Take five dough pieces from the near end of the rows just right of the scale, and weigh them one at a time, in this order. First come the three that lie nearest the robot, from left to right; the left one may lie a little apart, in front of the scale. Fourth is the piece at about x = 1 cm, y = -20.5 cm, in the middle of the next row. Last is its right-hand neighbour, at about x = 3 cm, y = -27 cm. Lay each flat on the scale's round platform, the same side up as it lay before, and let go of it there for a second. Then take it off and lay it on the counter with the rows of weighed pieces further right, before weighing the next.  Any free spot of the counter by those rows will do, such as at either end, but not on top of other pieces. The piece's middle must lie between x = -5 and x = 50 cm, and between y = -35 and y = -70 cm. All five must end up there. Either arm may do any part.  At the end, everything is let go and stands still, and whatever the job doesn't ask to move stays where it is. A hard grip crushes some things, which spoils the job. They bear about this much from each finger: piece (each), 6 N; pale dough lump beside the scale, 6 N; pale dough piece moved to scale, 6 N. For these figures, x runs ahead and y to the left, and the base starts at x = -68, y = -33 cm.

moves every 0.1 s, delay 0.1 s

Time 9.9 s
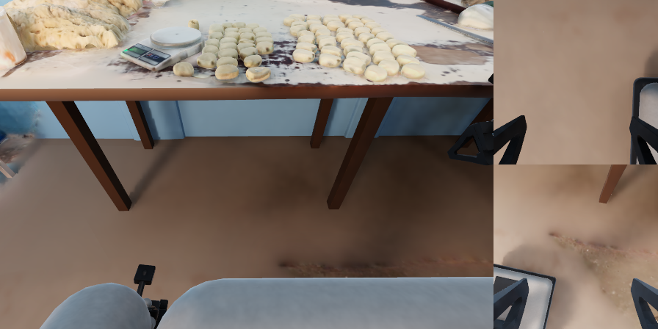C546 R601579331487586550597501522089e608503231 L425690291478592532597524499090e451603206

R500478501e500479501 L501480500e501479501
R501477501e500479500 L501480500e500479501
R501478501e500479500 L501480499e500479501
R501478500e500478500 L501480499e500479501
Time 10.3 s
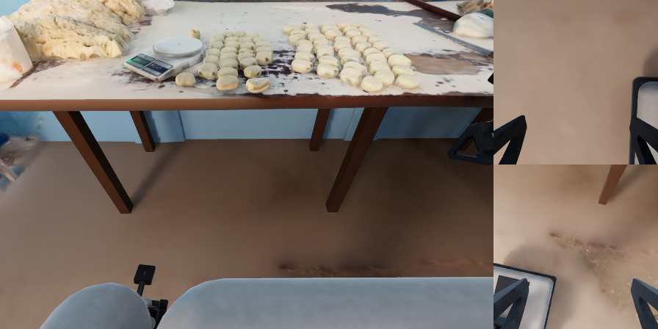C546 R605576336488586550597501522089e612501235 L429687295478592532597524499090e456600210

R500480500e500478501 L501480499e501479501
R500479500e500478501 L501480499e501479501
R501478500e500479500 L501480499e500479501
R500479500e500479500 L501481499e500479501
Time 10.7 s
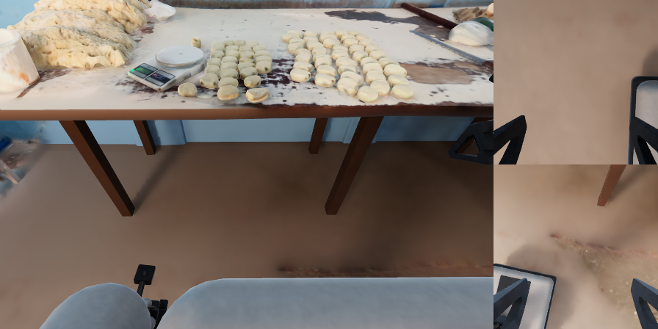C546 R604580337488586550598501522089e611504236 L428691296478592532597524499090e454604212

R501478500e500479500 L501481499e500479501
R500479500e500479501 L501480499e501479501
R501479500e500479501 L501480499e501479501
R500479501e500479501 L501480499e500479501
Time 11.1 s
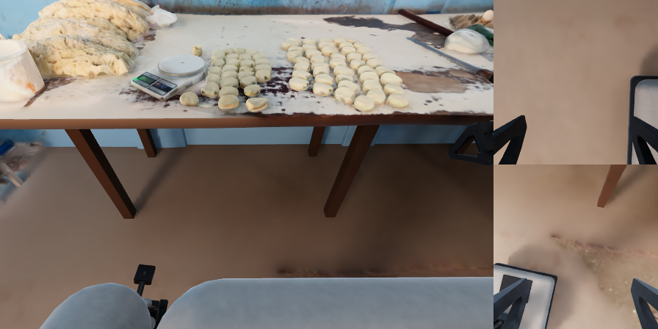C547 R605577331488586550598501521089e610501230 L428688293478592533597524498090e453601208

R500479501e500478501 L501480499e500479501
R500478501e500478501 L501480499e500479501
R501478500e500478500 L501480499e501479501
R501485500e500484500 L501487499e501486501
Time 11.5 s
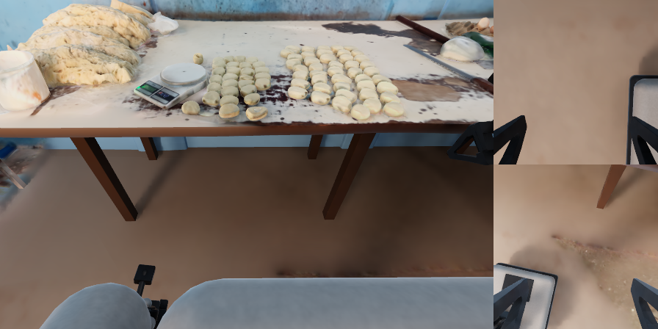C546 R605578335488586550598501521089e611502234 L429689296478592532597524498090e454602212

R501492500e500492500 L501494499e500493501
R500498499e500497500 Le500498501
Re500498500 Le500499501
Re500499500 Le501500501
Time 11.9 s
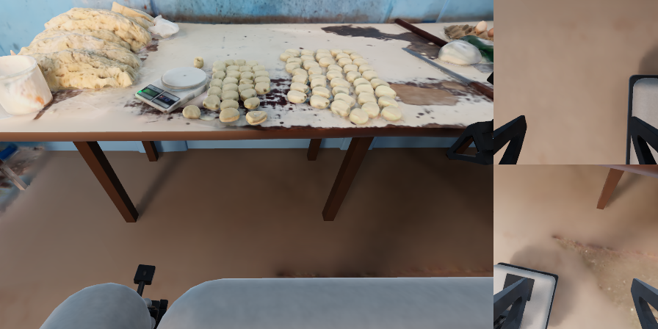C546 R602580338487586550597501523089e610504237 L427690297478592532597524499090e453603213

Re500499500 Le501500501
hold
hold
hold
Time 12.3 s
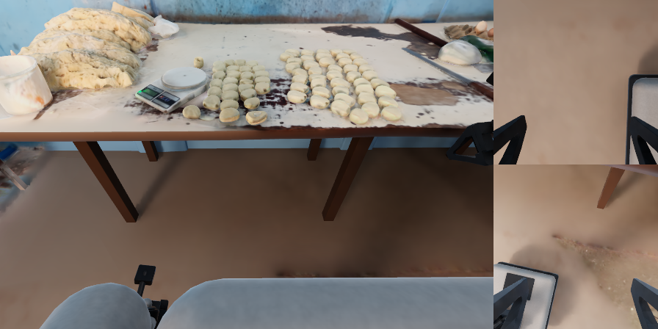C546 R602580338487586549597501523089e610504237 L427691297478592532597524499090e453603213

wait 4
B503504500
B506508500
B509512500
B511515500
B511516500
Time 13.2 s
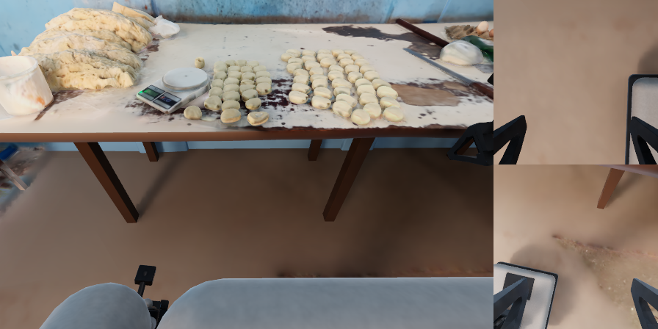C546 R603576335487586549597501523089e611500235 L428688293478592532597524500090e454600209

B511517500
B511517500
B511517500
B511516500
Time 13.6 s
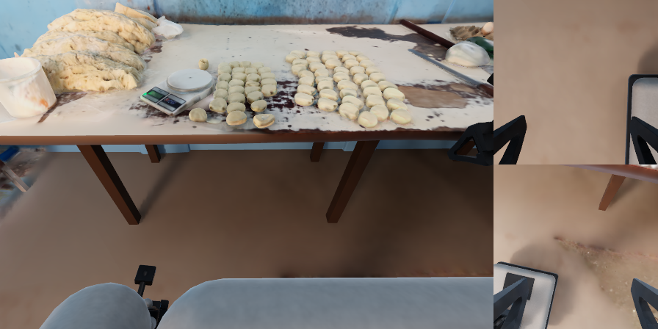C545 R604576334488586549598501522089e610500233 L429687295478592532597524498090e454600210

B511516500
B511516500
B511516500
B511516500
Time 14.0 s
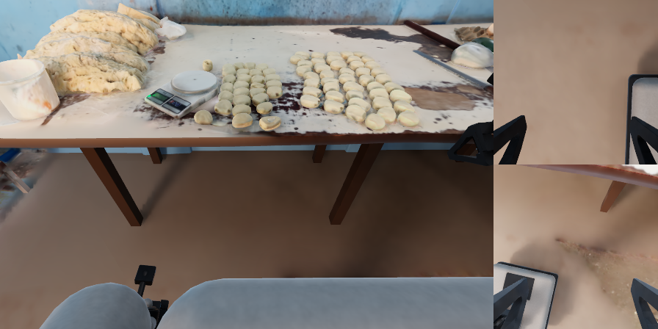C546 R605578333488586549597501522089e612502232 L430689293478592532597524499090e456602208

B512516500
B512516500
B512516500
B511517500
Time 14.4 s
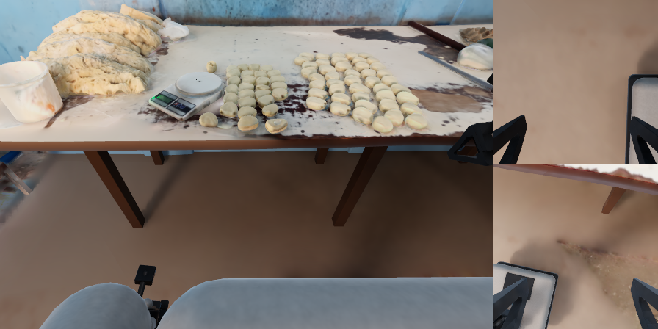C546 R604578332488586549597501523089e611501232 L429689291478592532597524499090e455601207

B511517500
B511516500
B511516500
B511516500
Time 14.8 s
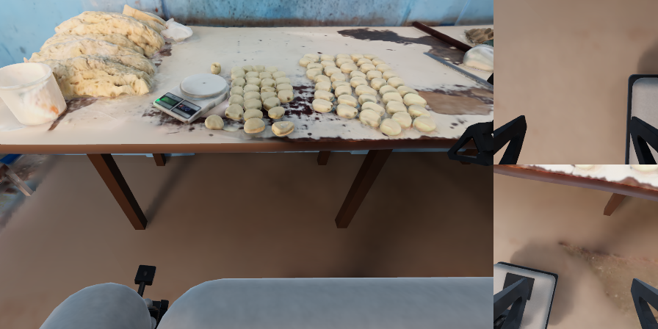C546 R604581333488586549598501522089e610504233 L428692294478592532597524498090e454604209

B511516500
B511516500
B511516500
B511516500
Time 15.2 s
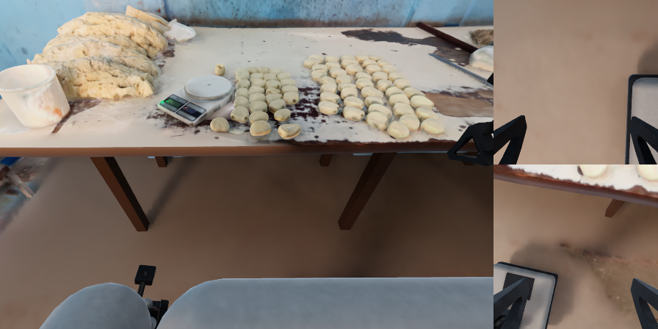C546 R603580331488586549597501523089e610504231 L427691291478592532597524499090e453604206

B511517500
B512517500
B512517500
B512516500
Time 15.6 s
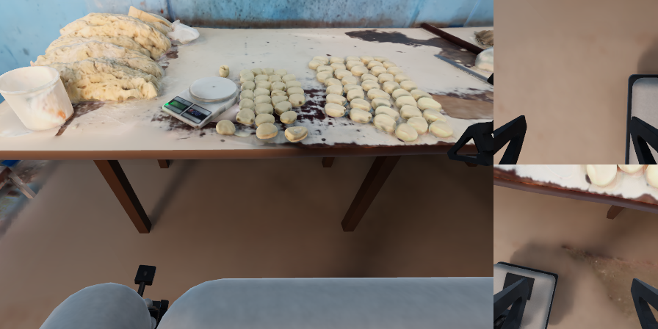C546 R603580336488586549597501523089e610504235 L427691295478592532597524499090e453604211

B511516500
B511516500
B511516500
B511516500
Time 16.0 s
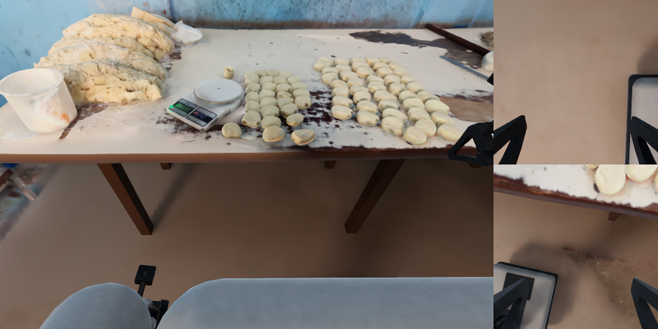C547 R603581334488586550598501522089e609505234 L427693296478592532597524498090e452605211

B511516500
B511516500
B511516500
B511516500
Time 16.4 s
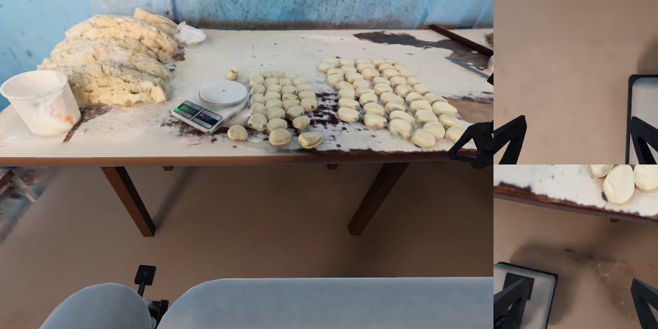C546 R605576334488586549598501522089e611500233 L429688294478592532597524498090e454600210

B511517500
B512517500
B512517500
B512516500
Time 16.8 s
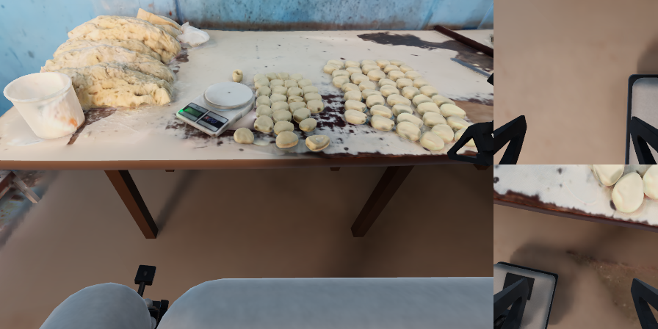C546 R604576334488586549597501523089e611499234 L428687294478592532597524499090e454599210

B511516500
B511516500
B511516500
B511516500
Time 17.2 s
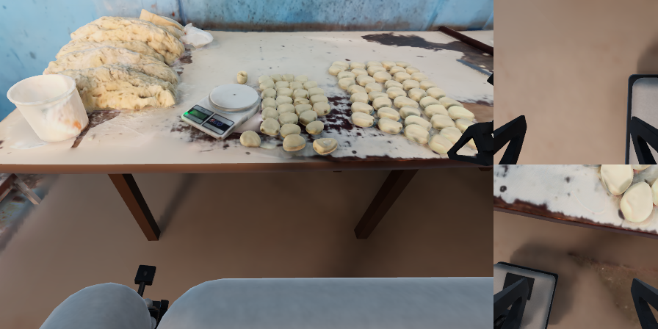C547 R603578335487586549597501523089e610502234 L428689294478592532597524499090e454602209

B511516500
B511516500
B511516500
B511517500
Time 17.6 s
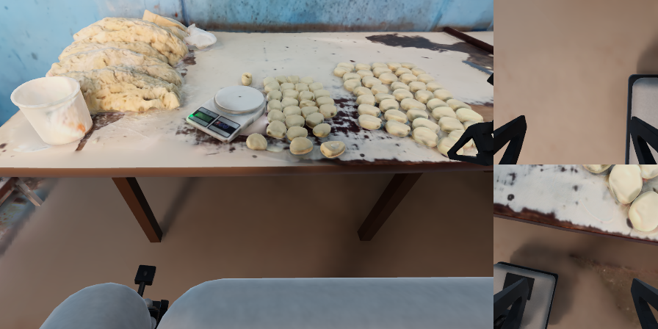C546 R604577337488586549597501522089e611501237 L429688297478592532597524499090e455601212

B511517500
B512517500
B512516500
B512516500
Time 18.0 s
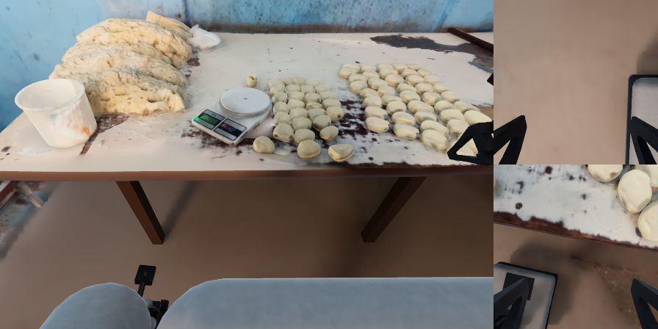C545 R605576338488586549597501523089e612500237 L430687297478592532597524499090e456600213

B511516500
B511516500
B511516500
B511516500
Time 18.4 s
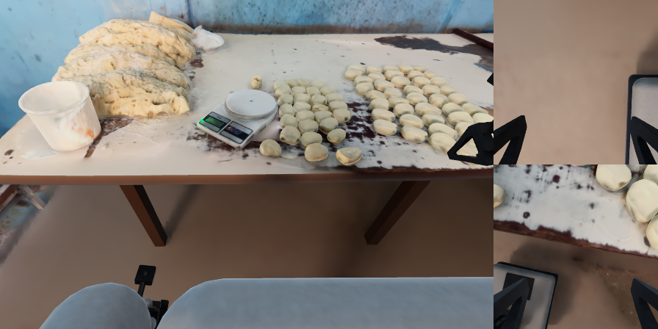C546 R604577339487586549597501524089e613501238 L429688295477592532597524501090e457601211

B511516500
B511516500
B511517500
B511517500
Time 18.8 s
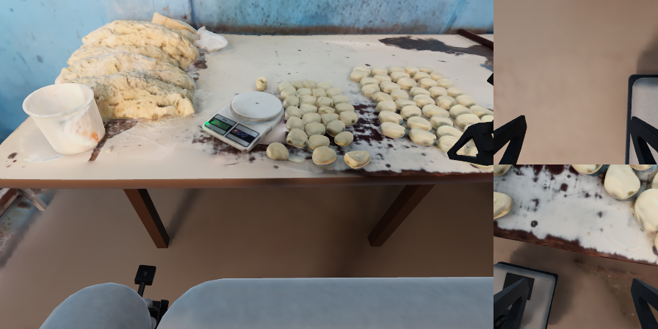C546 R606576334487586549597501523089e613499234 L431687293478592532597524500090e457599209

B511517500
B512516500
B512516500
B512516500
